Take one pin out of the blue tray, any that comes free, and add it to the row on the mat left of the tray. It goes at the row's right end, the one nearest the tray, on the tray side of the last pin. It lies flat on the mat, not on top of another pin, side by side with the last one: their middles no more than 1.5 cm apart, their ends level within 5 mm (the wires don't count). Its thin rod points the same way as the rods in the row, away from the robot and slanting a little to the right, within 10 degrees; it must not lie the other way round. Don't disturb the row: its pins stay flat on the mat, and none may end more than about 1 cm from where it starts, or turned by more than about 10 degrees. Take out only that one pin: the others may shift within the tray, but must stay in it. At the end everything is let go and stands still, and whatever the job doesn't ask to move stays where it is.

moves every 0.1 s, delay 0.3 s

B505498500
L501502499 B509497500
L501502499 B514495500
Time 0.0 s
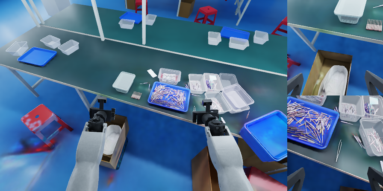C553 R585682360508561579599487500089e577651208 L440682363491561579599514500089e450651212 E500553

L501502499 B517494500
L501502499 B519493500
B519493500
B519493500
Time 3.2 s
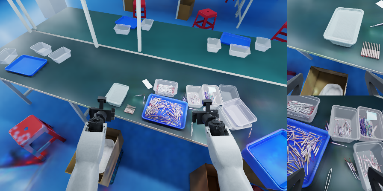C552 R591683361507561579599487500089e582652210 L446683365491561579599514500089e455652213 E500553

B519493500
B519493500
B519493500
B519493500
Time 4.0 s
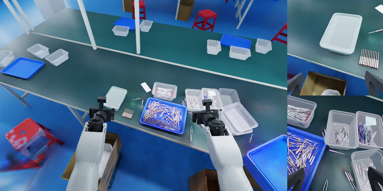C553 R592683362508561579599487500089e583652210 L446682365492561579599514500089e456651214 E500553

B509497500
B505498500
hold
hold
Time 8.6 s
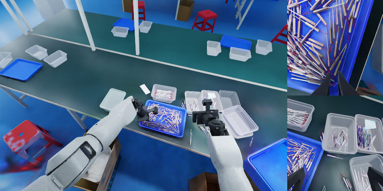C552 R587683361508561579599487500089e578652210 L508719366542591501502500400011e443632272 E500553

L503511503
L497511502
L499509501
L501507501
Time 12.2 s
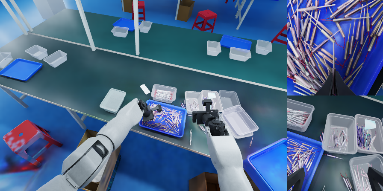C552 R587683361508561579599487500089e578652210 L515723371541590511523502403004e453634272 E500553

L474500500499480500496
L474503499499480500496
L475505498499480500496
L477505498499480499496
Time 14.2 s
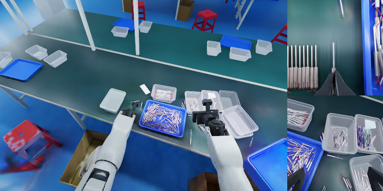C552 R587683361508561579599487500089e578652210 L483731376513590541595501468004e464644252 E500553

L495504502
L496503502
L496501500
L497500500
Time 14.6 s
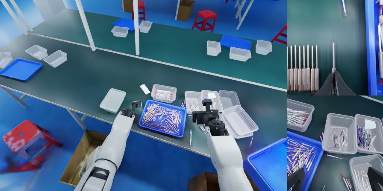C552 R587683361508561579599487500089e578652210 L482733376513591540595501467004e463644253 E500553

L497500500
L498500500
hold
L498500500
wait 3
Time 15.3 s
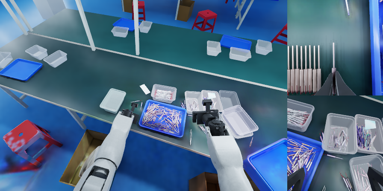C552 R587683361508561579599487500089e578652210 L481733376513591540595501468004e463644254 E500553

hold
L498502500
L495504500
L494505500
L493505500
L495504500
L497501500
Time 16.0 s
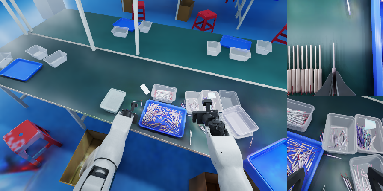C552 R587683361508561579599487500089e578652210 L481734376514590540595500468004e463644254 E500553

L499500500
hold
hold
hold
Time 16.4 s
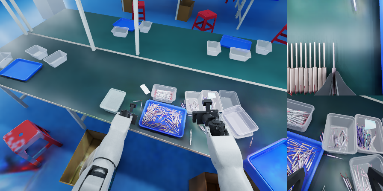C552 R587683361508561579599487500089e578652210 L479735376513591540595500468004e462644254 E500553

L500501500500500500514
L500501500500500500505
hold
hold
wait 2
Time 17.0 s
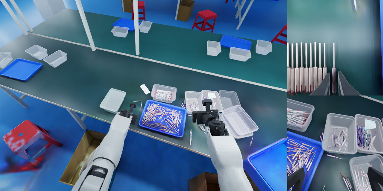C552 R587683361508561579599487500089e578652210 L479735376513591540595500468010e462644254 E500553

hold
L503494499
L505488499
L504474500503500499505
L502464499506499499505
L499463497506499499521
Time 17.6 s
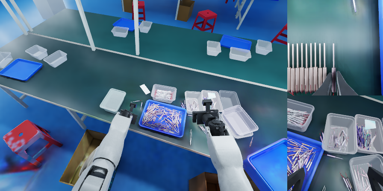C552 R587683361508561579599487500089e578652210 L479734376513590540595500468008e462644254 E500553

L498466495505500499518
L499480497502500499510
L498493498
L499503497
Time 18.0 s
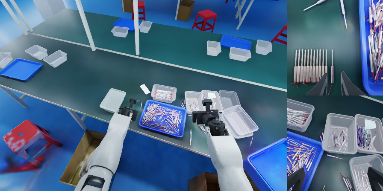C552 R587683361508561579599487500089e578652210 L481719377515587547595501468024e460647247 E500553

L501501499
hold
hold
hold
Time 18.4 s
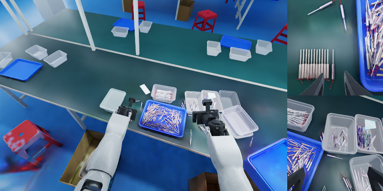C552 R587683361508561579599487500089e578652210 L480716377515586549595501469029e459647244 E500553

hold
hold
hold
hold
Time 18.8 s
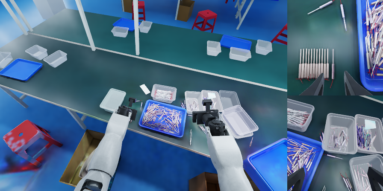C552 R587683361508561579599487500089e578652210 L480716376515586548595501469029e459647244 E500553

hold
hold
hold
hold
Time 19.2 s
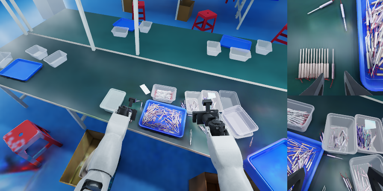C552 R587683361508561579599487500089e578652210 L480716376515586548595501469029e459647244 E500553

done
